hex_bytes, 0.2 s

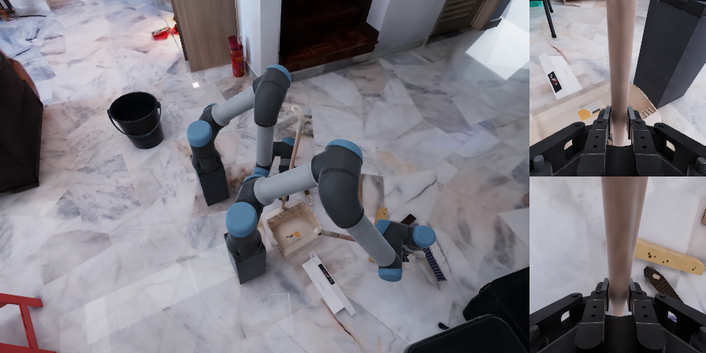R 595 1209 495, 9 97 23, 4 -23 97, 18. L 99 1203 763, -9 55 -83, -100 -5 7, 17. Camera 1451, 0 80 60, 100 0 0

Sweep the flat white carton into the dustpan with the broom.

A309456288C68FA956FFD800800800800800800FFD
